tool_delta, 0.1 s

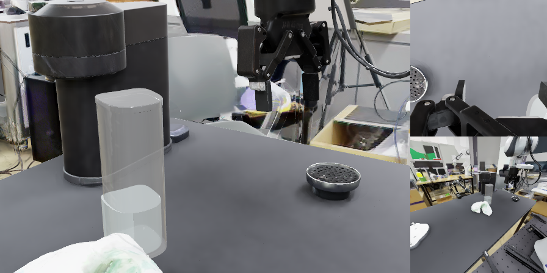R 107 183 628, 8 99 -14, -75 -4 -66, 83. Camera 381, 0 34 94, 100 0 0

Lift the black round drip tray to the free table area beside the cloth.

R479454515500500502501
